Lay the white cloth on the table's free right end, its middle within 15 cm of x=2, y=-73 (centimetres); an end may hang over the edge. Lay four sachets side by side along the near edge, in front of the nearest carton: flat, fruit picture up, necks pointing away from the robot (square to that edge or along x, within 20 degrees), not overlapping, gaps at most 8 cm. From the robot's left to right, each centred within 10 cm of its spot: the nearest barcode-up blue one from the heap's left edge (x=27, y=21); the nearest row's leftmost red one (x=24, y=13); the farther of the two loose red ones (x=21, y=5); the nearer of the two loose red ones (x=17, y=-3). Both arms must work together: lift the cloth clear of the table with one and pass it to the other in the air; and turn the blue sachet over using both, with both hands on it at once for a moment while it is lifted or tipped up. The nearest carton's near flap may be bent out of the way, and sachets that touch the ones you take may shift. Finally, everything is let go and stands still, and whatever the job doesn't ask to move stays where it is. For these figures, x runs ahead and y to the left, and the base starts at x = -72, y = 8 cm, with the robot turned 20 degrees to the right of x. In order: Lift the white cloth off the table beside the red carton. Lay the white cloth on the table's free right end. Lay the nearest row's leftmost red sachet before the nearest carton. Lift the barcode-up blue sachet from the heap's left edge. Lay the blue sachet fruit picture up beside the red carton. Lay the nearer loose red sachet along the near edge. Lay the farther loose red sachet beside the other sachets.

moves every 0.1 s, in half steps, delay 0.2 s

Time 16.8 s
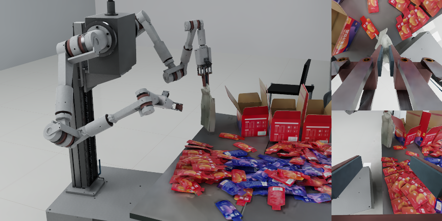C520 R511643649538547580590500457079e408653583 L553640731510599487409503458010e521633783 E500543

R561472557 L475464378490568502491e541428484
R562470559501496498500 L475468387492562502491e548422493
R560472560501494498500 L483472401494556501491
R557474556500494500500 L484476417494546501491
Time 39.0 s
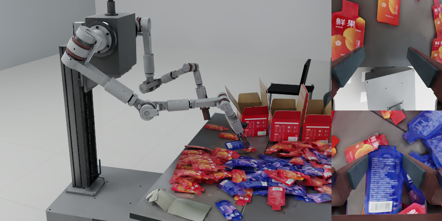C520 R599704682542586529525520405059e478644645 L559701750521587455471461412074e478669831 E500543

R441452494566510511490 L482462393444488514500e433512444
R439454496566508511490 L481462396446488513500e433510446
R439456494566508511490 L483458395445486511500
R439454494566508511490 L481460398443486510500
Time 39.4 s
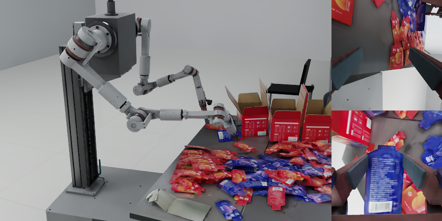C520 R587691682538565566517565426058e469651639 L556692726517562424484425435078e466671821 E500543

R437454497566508511490 L481460398443486510500
R437452497568508510490 L482460399443484512500e453500485
R446462499558506511490 L483466414453488509500e476502504
R456468498547506509490 L481478429465492507500
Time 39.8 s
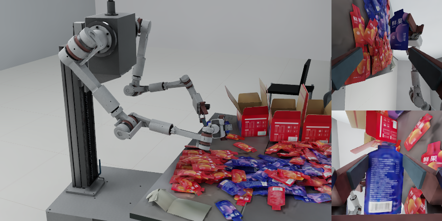C520 R571679680539522589507596474058e459658640 L553679700526519405497402480078e452672810 E500543

R469478499530504505490 L491482453476494504500
R482490500517502504490 L493490473484496504500e511504518
R492496500509500502490 L499496488492498502500e517506529
L495504497
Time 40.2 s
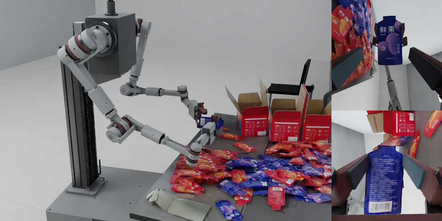C520 R564674680541500591501600499058e453661643 L551675689531500405501400500078e449671808 E500543

hold
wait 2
L498498492
L494496485
L491494471500500502500e515502511
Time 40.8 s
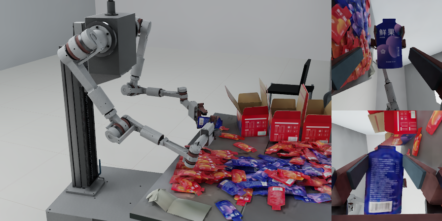C520 R563675681541500591501600500058e452661643 L550676689531500405501400500078e451672811 E500543

L489492462e521502511
L486494458
L491496461500500502500
L495498472e522502505
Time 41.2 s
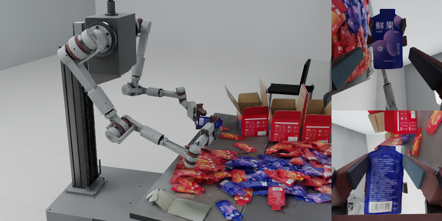C520 R563675681541500591501600500058e452661643 L548675681530501405501400499078e453672812 E500543

L498498482e530502522
L496502493500502500466
L500500498500500500466
L500500500500500500475
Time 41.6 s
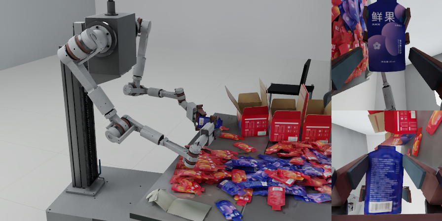C520 R563675681541500591501600500058e452661643 L547674676530501405503400500069e456672811 E500543

L500500500500500500484
L500502500500500500484
L500502500500500500484
hold
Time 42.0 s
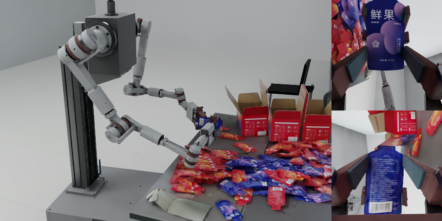C520 R563675680541500591501600500058e452661643 L547674676530501405503400500060e456672812 E500543

hold
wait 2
R500500500500500500521
R500500500500500500521
R500500500500500498516
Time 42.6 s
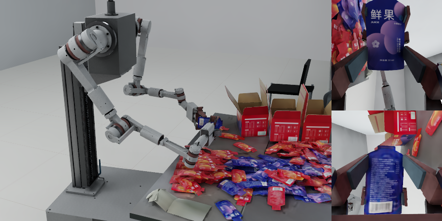C520 R563675680541500591500600500062e452661643 L547674676530501405502400500060e456672812 E500543

hold
hold
hold
hold
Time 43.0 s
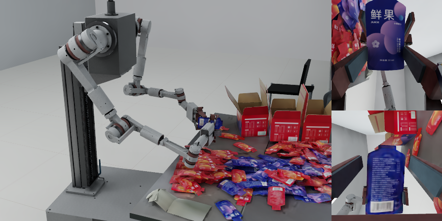C520 R563675680541500591501600500078e452661643 L547674676530501405503400500060e457672813 E500543

R496500491 L502506518510504498490
R491500480 L504514534517506496490
R481500455 L513528569534510494490
R471500433 L516542599550514492490e542500562
R467502422 L524542616556514486490e560496568
R465504416 L522544618561516487490
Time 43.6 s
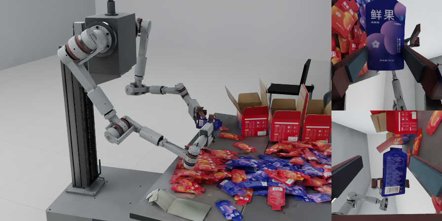C520 R561673675540499592502600501078e452661640 L548680687524520405500402479060e461672818 E500543

R466504420 L526542617562516485490
R468502426 L526542617562516483490
R479502447 L528544617564514483490
R488502468 L530542616566514482490
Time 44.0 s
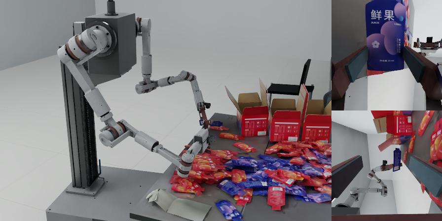C520 R552673656540499592502600500078e449662631 L553692717517564425484427434060e478669832 E500543

R494500485 L532538614564514483490
R499500496 L534538613561514481490
L536534613550512484490
L538528614540508486490
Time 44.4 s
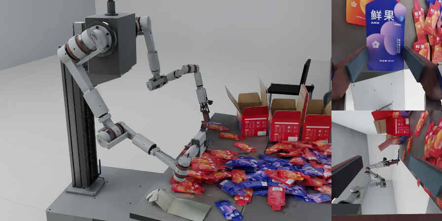C520 R551673652540499591502600500078e448662627 L559700739520588458470464411060e493663838 E500543

L543524617528504489490
L546520614518504491490
L548518614513502495490
L548518612507500496490
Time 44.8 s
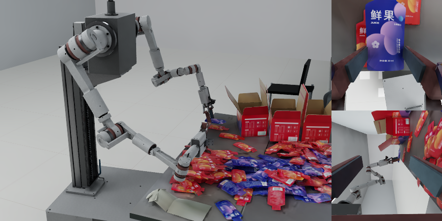C520 R551673652540499591502600500078e448662627 L569706768528594483462494408060e499657850 E500543

L540524597505498495490e479486557
L529530577505498497490e477494541
L519534551
L512536532
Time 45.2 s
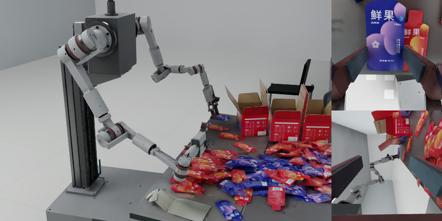C520 R551673652540499592502600500078e448662627 L577711787531594487462499407060e497653862 E500543

L504526516
L499518504
L500510500500500498514
L500502500500500500513
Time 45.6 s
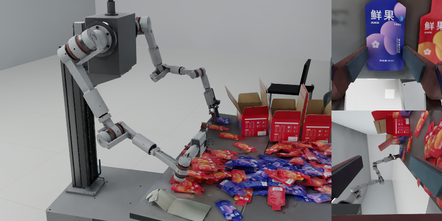C520 R551673652540499592502600500078e448662627 L579717792531594488463500407060e495653865 E500543

L498500500500500500511
hold
hold
hold
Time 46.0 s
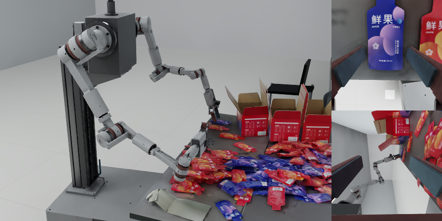C520 R551673652540499592502600500078e448662627 L579717792531594488463500407072e494653865 E500543

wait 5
L501486498
L502472493
L507460469500502498500
L510454448499502494500
L515468416496502491500
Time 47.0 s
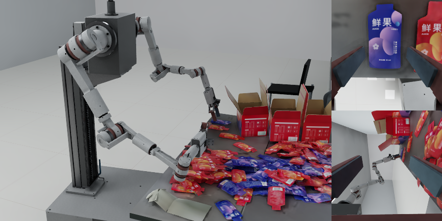C520 R551673652540499592502600500078e448662627 L579713790532594488463501407072e496653862 E500543

L517486391493502489500
L520494378495502489500
L520496370495504489500
L520496368493504487506
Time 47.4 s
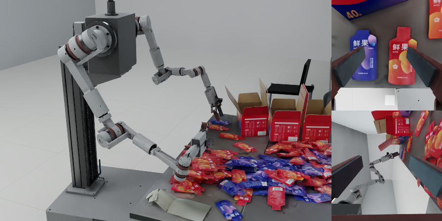C520 R551673652540499592502600500078e448662627 L583708769539591485462501408072e500656849 E500543

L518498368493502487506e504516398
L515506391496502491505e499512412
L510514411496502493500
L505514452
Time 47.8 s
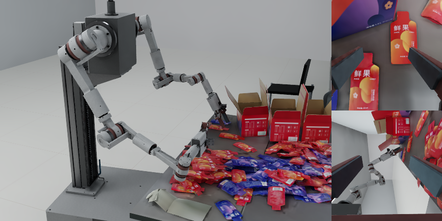C520 R551673652540499592502600500078e448662627 L587708742546586480460500408077e502659832 E500543

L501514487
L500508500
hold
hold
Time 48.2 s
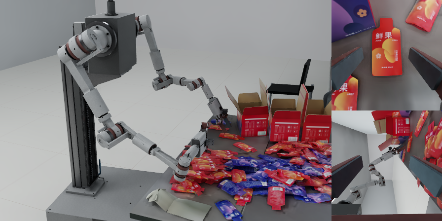C520 R551673652540499592502600500078e448662627 L588711736548585479459500409077e502660825 E500543

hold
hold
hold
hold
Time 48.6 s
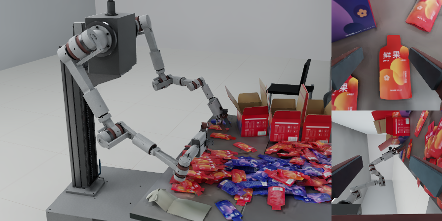C520 R551673652540499592502600500078e448662627 L588711736548585479459500409077e502660825 E500543

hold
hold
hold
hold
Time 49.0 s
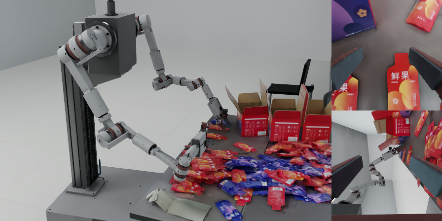C520 R551673652540499592502600500078e448662627 L588711736548585479459500409077e502660825 E500543

L487502499504500509500
L475502500508500517500
L456500498513500530500
L438502500518500541500
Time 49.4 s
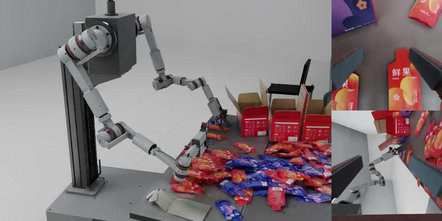C520 R551673652540499592502600500078e448662627 L586712737544588481460501408077e503659823 E500543

L455496494511500530500
L472496494507500521500
L487498499504500509500
L501496498
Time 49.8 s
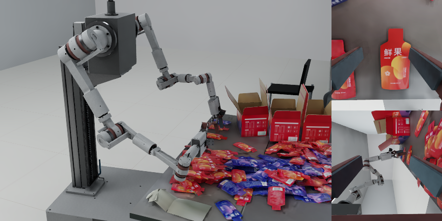C520 R551673652540499592502600500078e448662627 L574713737519598492460500408077e509655814 E500543

hold
hold
L489506498500500502500
L477510499501500504500
L463518499504500507500
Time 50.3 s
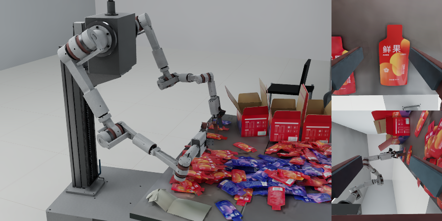C520 R551673652540499592502600500078e448662627 L574712737519598492460500408077e509654812 E500543

L454524497504498509500
L464526496501498506500
L475526500501500504500
L488520501500500502496
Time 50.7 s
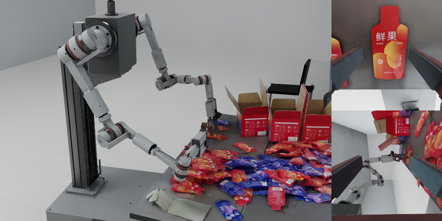C520 R551673652540499592502600500078e448662627 L567716737514599494461500408077e507656811 E500543

L498512500
L500506500500500500467
L500502500500500500469
L500498500500500500479
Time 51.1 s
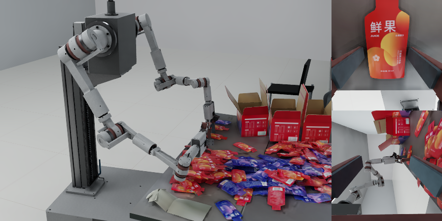C520 R551673652540499592502600500078e448662627 L564719737513599495461500408065e505657812 E500543

L498500500500500500483
L500502500500500500483
L500502500500500502483
hold
hold
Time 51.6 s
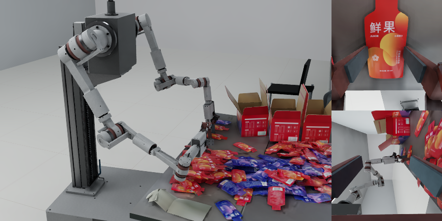C520 R551673652540499592502600500078e448662627 L565719737513599494461500408061e505657811 E500543

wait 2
L497486497
L495472495
L481464480500498500490
L467460465
